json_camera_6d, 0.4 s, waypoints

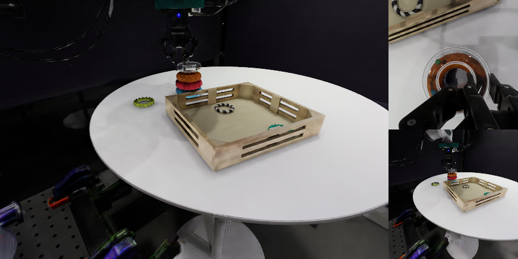R -47 -214 666, 5 98 21, -100 6 -5, 24. Camera 267, -1 -85 -52
{"arm": {"position": [-0.047, -0.214, 0.666], "rotation": [0.066, 0.205, -0.977, -0.997, 0.062, -0.054], "gripper": 0.024}}

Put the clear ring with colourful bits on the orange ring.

{"arm": {"position": [-0.050, -0.211, 0.676], "rotation": [0.063, 0.227, -0.972, -0.998, 0.037, -0.056], "gripper": 0.000}}
